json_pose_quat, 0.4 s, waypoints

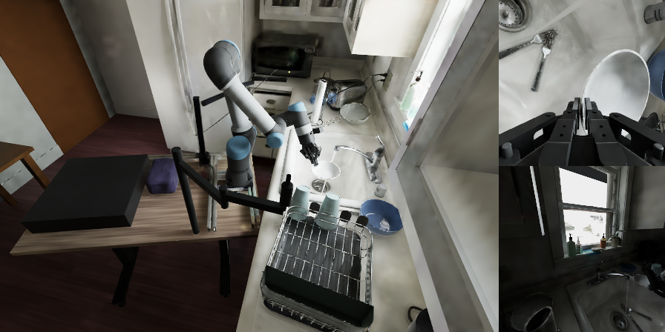R 372 -67 105, 31 -48 -82, 45 -68 57, 6. Camera -25 -951 877, 6 75 -66, 100 -8 0
{"arm": {"position": [0.372, -0.067, 0.105], "rotation": [0.286, 0.914, 0.275, 0.086], "gripper": 0.006}}

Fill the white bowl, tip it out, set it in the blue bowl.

{"arm": {"position": [0.411, 0.007, 0.080], "rotation": [0.287, 0.910, 0.285, 0.087], "gripper": 0.000}}
